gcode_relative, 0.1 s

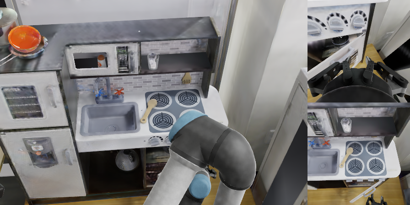R 559 -210 134, 72 -19 -67, -25 -97 0, 51. Camera -264 58 1354, 71 -6 -70, -7 -100 1

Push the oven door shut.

G91 G1 X3.6 Y3.3 Z-0.3 A-0.1 B-0.2 C-0.8 S50.6
